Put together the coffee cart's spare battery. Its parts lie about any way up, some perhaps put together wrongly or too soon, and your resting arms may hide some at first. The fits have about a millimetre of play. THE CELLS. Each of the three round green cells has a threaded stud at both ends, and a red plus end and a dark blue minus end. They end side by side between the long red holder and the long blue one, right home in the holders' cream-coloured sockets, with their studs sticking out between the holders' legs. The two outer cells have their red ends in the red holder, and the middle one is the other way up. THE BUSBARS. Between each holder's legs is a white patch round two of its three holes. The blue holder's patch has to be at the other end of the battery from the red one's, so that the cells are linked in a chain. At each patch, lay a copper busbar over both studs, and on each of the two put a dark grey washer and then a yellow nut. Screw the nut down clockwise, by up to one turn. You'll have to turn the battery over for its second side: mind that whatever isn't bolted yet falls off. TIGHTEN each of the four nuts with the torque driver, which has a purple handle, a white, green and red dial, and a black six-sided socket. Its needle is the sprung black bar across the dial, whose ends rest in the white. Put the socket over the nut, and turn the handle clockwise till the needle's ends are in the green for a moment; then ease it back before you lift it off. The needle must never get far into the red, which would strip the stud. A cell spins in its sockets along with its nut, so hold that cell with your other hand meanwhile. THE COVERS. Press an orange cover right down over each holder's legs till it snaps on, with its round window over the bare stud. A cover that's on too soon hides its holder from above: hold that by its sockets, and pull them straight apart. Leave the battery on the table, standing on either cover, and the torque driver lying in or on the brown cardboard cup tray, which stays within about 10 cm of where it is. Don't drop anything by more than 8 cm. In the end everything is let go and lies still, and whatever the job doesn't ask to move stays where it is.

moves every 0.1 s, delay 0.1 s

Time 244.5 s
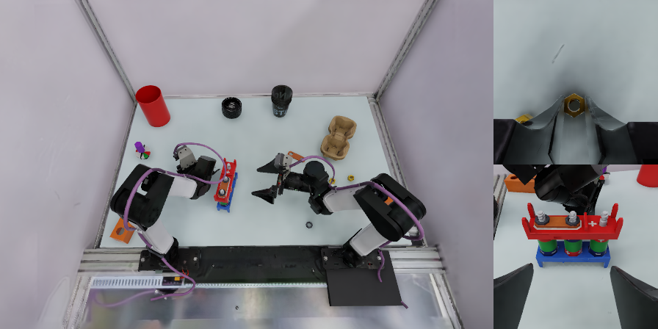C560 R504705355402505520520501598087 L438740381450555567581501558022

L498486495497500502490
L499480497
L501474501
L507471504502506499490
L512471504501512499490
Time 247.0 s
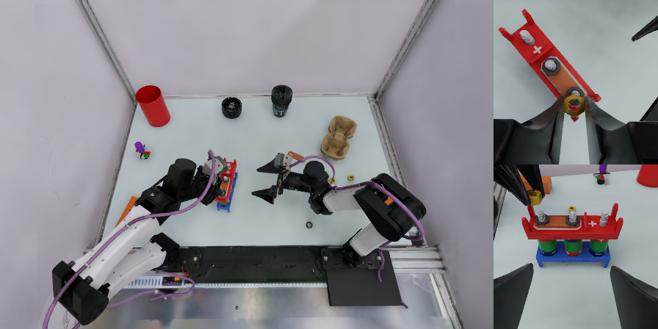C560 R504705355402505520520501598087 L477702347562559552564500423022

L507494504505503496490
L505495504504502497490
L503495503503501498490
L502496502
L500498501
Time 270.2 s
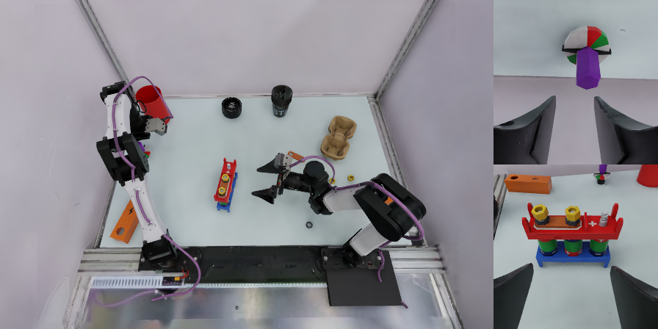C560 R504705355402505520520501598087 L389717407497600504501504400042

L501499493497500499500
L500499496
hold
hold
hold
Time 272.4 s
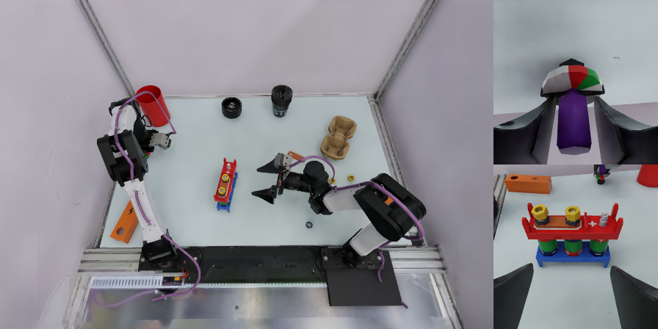C560 R504705355402505520520501598087 L389734403499600497493497400042

L500490501504500501500
L500490501503500501500
L499491503
L500496502
hold
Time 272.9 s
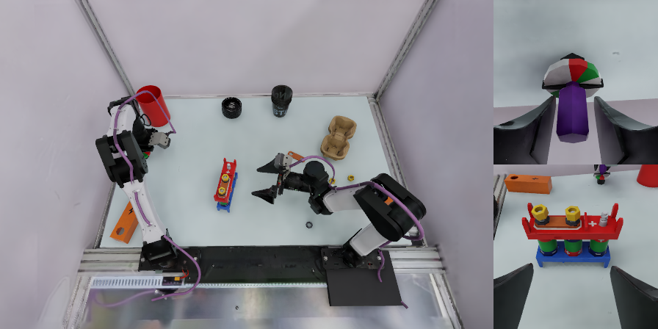C560 R504705355402505520520501598087 L389731404498600500493500400042

hold
L500500501500500500470
L500500501500500500470
L500500501500500500478
L500500501500500500488
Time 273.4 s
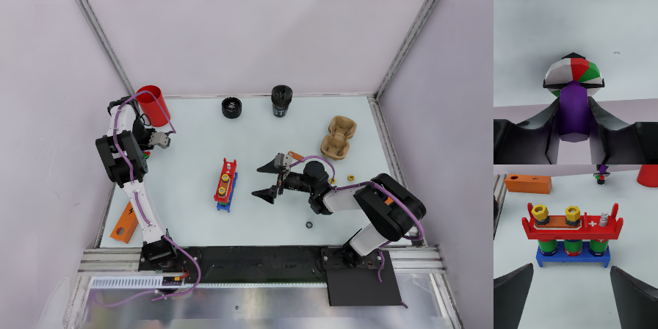C560 R504705355402505520520501598087 L389731404498600500493500400026

L500500501500500500488
L500500501500500500488
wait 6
L501502499
L500502499
L500502499
L500502499
hold
R490504494504503503478 L501497497
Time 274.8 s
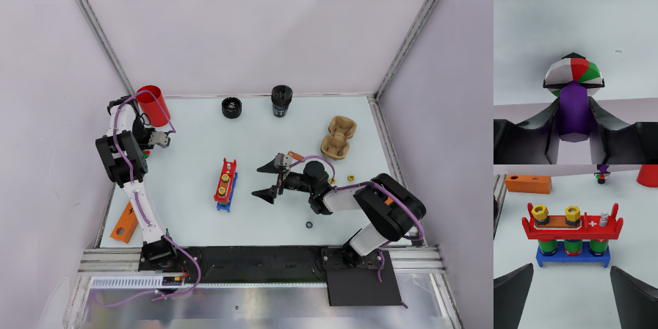C560 R504705355402505520520501598087 L389731404498600501493501400026

R479509489507507506478 L502493495498500499490
R471529476503504502465 L502487494497500499490
R470544470499502497480 L502482494
R476537482499502496486 L502480494
R479527495500503497500 L502482493
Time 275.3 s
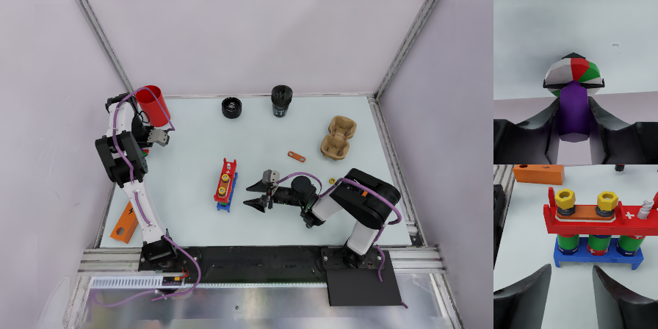C560 R495717344402508517517501599047 L389727404498600500493500400026

R480517505502504499500 L506481493500488499490
R476510510503503501500 L509481493502476500490
R480501510504502502500 L526481481502460499490
R487496507504501503500 L541477470502448499490
R494493506504502503500 L559471461501441499490
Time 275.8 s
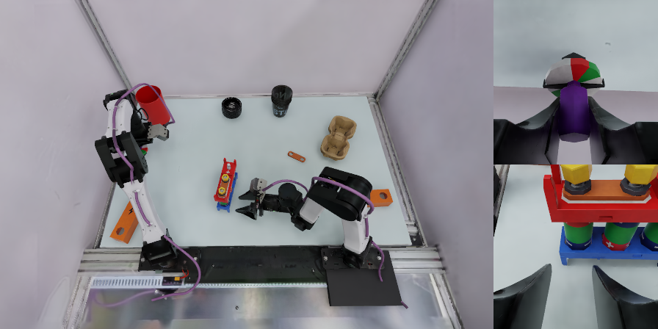C560 R489727343402513517518503598046 L391723401498600499514500401026

R496493505504502503500 L568468456502438499490
R496493505504502502500 L569470455501435499490
R496494504503501502500 L567476452500432498490
R496495503503501502500 L565479453499431498490
R497496503 L565480453499431498490
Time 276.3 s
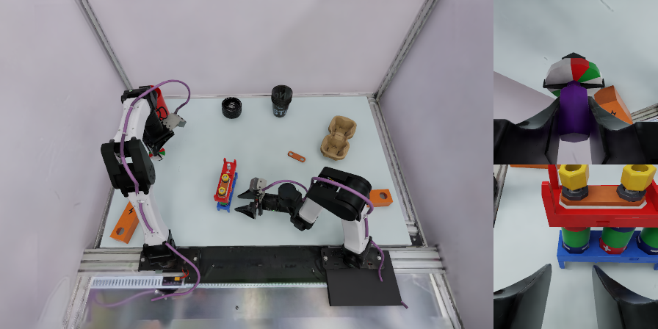C560 R488725344402512519519502598046 L414711388498600500573502432026

R498498501 L566479453499431498490
L566478453499430498490
L565478453499430498490
L564479454498429499490
L563481455498429499490
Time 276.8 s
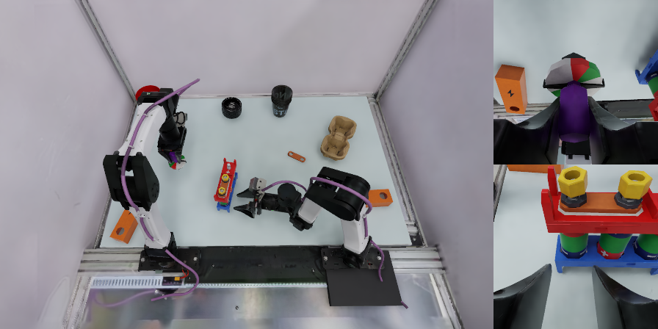C560 R487725344402510519519500598046 L438702373498600500600502500026

L562482455497428499490
L560483455497428500490
L558482456497428500490
L555483458498435500490
L552485460498441500490
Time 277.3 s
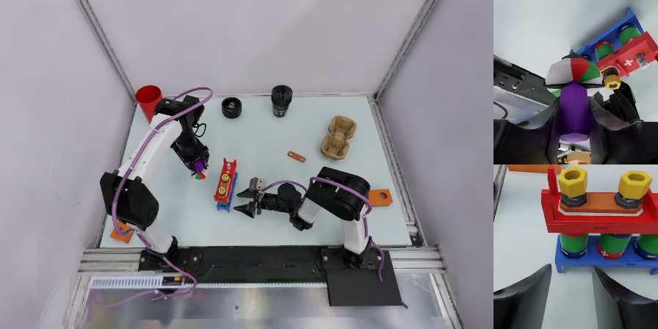C560 R487725344402510519519500598046 L459694359500600501578500562026

L544489469499456499490
L537494479501468497490
L520506487500479499490
L508516490498486501490
L500516493498491501490
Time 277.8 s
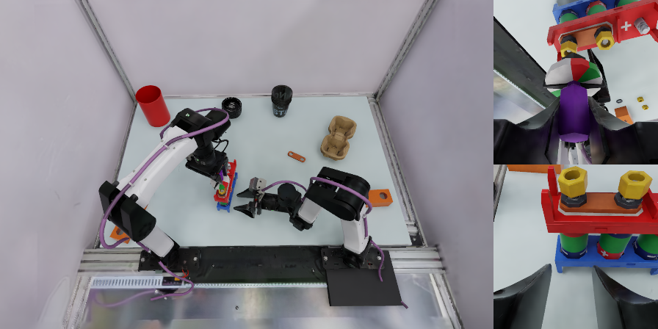C560 R487725344402510519519500598046 L477689347501600502542498591026

L500513497499494501490
L502507500500497500490
L502504500
L501504499
L501504499
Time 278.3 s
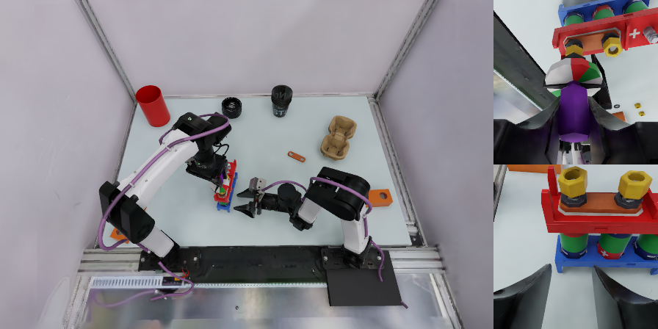C560 R487725344402510519519500598046 L477692346500600500538500593026

L501504499
L501503498
L501501499
hold
hold
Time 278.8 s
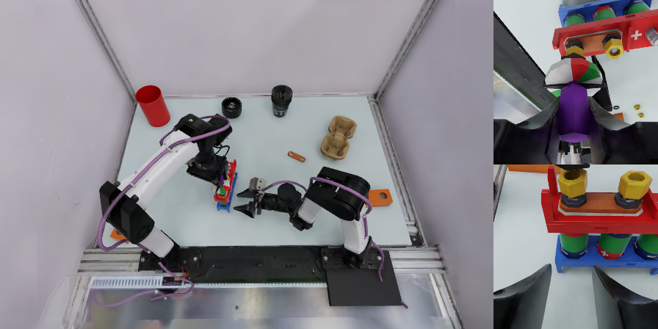C560 R487725344402510519519500598046 L477693346500600500537500593026

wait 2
R495502503
R489503505
R484504506500501501500
R483507505
R485507504498501500500
R487505504
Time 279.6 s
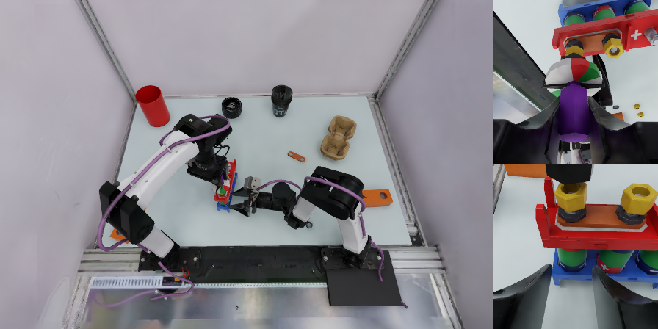C560 R482725346402508519519499598046 L477693346500600500537500593026

R489504505
R494505503
R495507502498501499500
R495507501
R493508501498501500500
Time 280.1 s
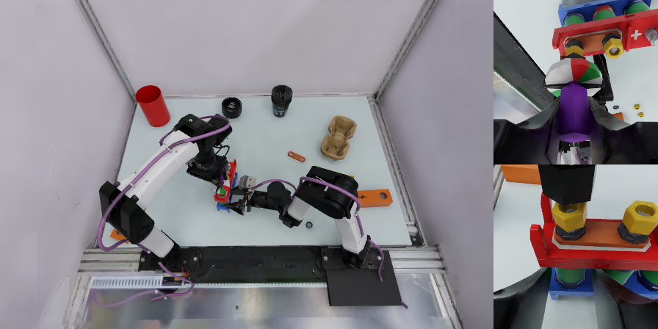C560 R478724347402506519518498598046 L477693346500600500537500593026

R492506501
R494506502
R497503502
R499501502
R500502501
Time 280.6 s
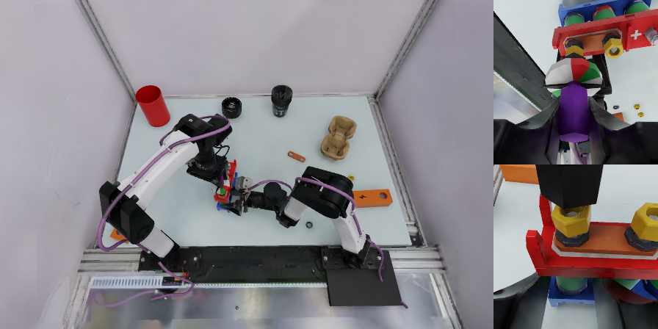C560 R475725347402506518518498598046 L477693346500600500537500593026

R501503501
R501503501
R501502501
hold
hold
R500500500499500500473
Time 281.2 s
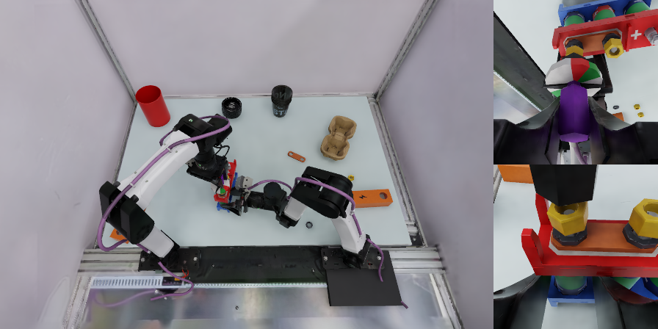C560 R476726347402506519519500598046 L477693346500600500537500593026

R500500500500500500473
R500500500500500500482
R500500500500500500485
R500500500500500500485
R500500500500500500485
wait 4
R500501500 L501503500
L502505499
L501505499
L501505499
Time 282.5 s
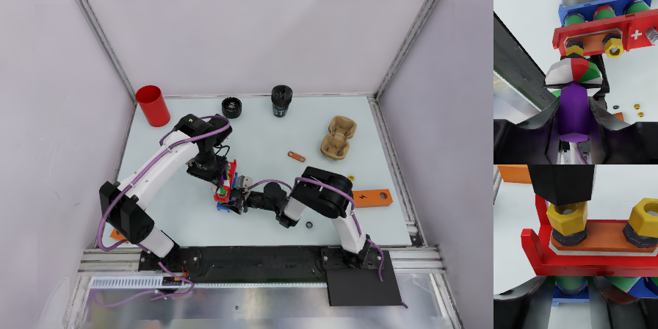C560 R476726347402506519519500598036 L477693346500600500537501593026

L501504501
L502503501
L502503501
L501502501
hold
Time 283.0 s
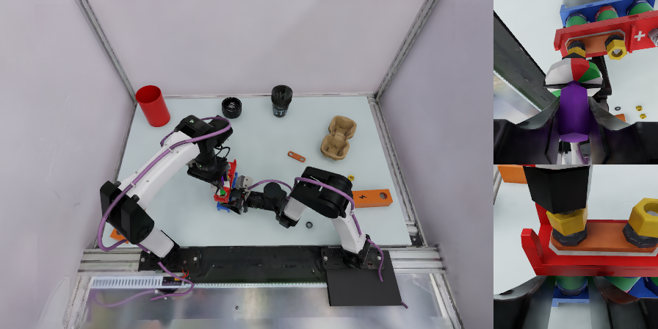C560 R476726347402506519519500598036 L477694345499600499537501593026

hold
hold
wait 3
L500502500
L500503500
L500504500
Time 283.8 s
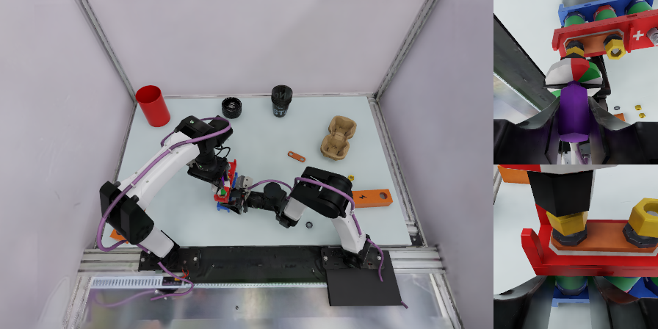C560 R476726347402506519519500598036 L478694346500600500537500593026

L500504501
L501504501
L500504501
L500504500
L500504500
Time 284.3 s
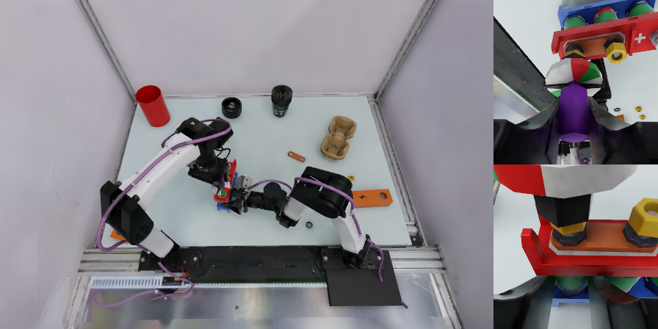C560 R476726347402506519519500598036 L478696346500600500537500593026

L500504500
L500504500
L500504500
L500504500
L500503499
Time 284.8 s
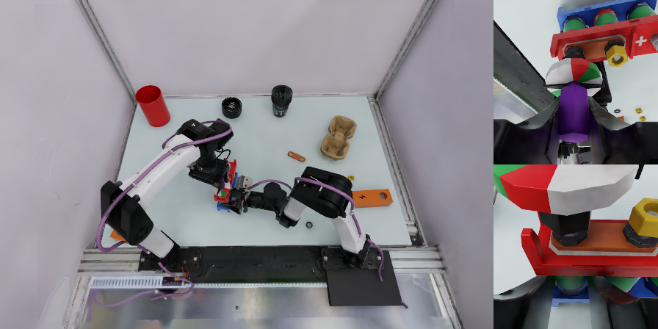C560 R476726347402506519519500598036 L478698346500600500537500593026

hold
hold
hold
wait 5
L497502497499517500490
L495502495498534500490
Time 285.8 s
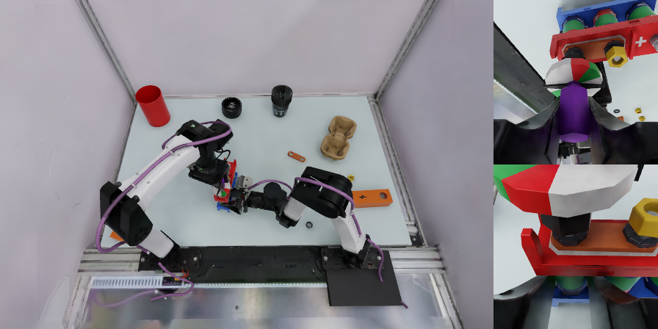C560 R476726347402506519519500598036 L478698346500600501537499593026

L494502496498555501490
L494502497498569501490
L494502498497570502490
L494502499497568502490
L494502499497564502490
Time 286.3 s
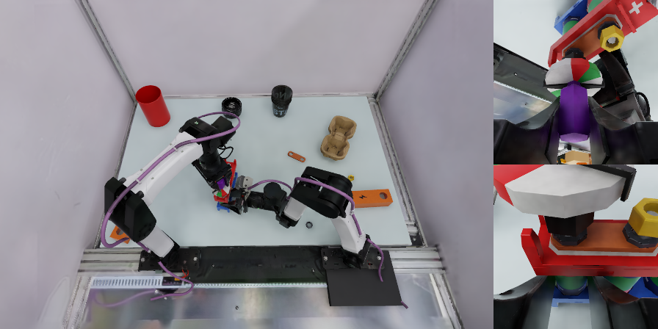C560 R476726347402506519519500598036 L477698345500600501579499562026

L493502501498562502490
L494501501498561502490
L495502502499561503490
L495502503499561503490
L496501504499561503490
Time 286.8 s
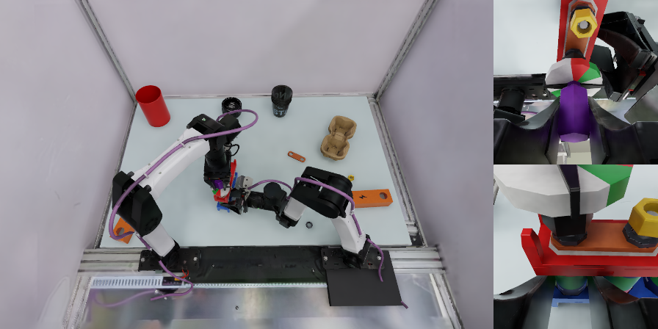C560 R476726347402506519519500598036 L476698346501600500600499498026

L497501505499561503490
L497502506499561502490
L498502507500561502490
L499502507500561502490
L500502508500561502490
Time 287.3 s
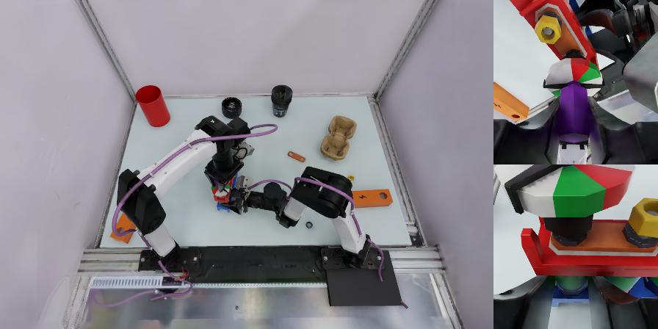C560 R476726347402506519519500598036 L476699346499600501572501430026

L500502508500561502490
L501502508500561502490
L502502508500561502490
L503502508501561501490
L503502507501561500490
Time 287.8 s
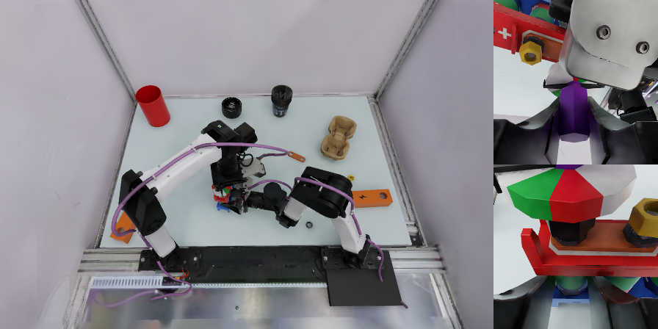C560 R475726347402506519519500598036 L476699347498600500512500401026

L504502507501561500490
L506502507501561500490
L506502506501561500490
L507502505500562500490
L506502504500556500490
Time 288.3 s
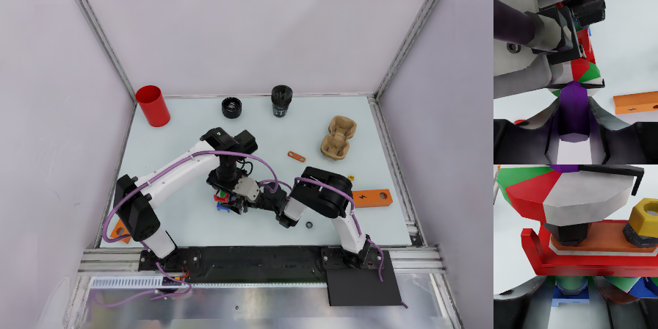C560 R475726347402506519519500598036 L477699347498600501447500415026

L505502502500550500490
L503502501500537499490
L502502500500526499490
L501502500500516500490
L502502500499509500490
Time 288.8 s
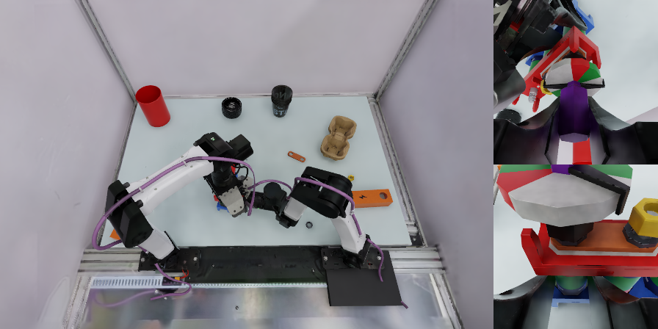C560 R475726347402506519519500598036 L477699347499600503415501448026

L502502500499506500490
L502502500499505500490
L501502500499504500490
L501502500499503500490
L501502500
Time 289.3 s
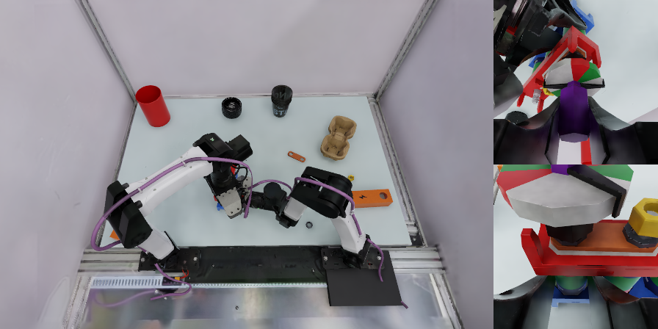C560 R475726347402506519519500598036 L477699347499600503412501452026

L501502500
hold
L499496498498500501490
L496490496497500502490
L496484496497499502490
